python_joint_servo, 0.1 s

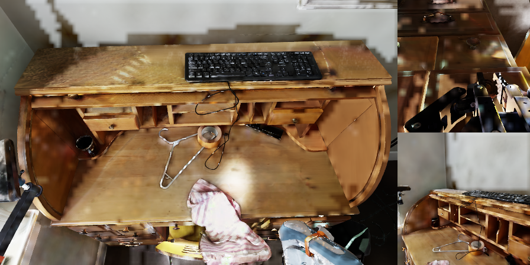R joints -81 60 30 -124 12 186 -82, 395 -366 60, 40 8 -91, -7 100 6, 18. Camera 221 21 1082, 57 1 -82, 3 -100 0
arm.servo_j([-1.416, 1.053, 0.524, -2.158, 0.207, 3.254, -1.435])
arm.gripper.move(0.018)

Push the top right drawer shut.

arm.servo_j([-1.383, 1.059, 0.517, -2.133, 0.216, 3.246, -1.420])
